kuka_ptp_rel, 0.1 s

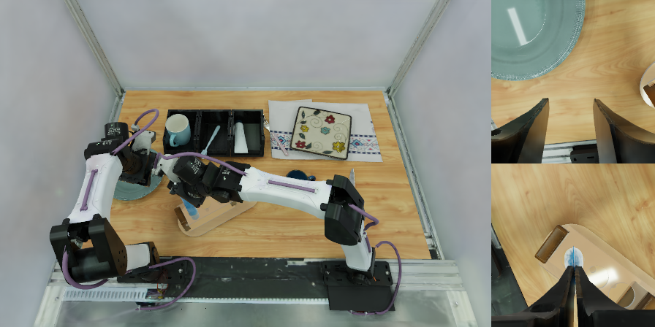R joints 71 115 103 -32 1 1, 176 196 176, 24 67 -70, 94 -34 0, 0. L joints 11 73 58 -55 5 22, 246 349 134, 34 -3 -94, -20 -98 -5, 43. Camera -167 10 952, 50 2 -86, 1 -100 -1

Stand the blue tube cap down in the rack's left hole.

R: GRIP(24.0)
L: GRIP(42.4)
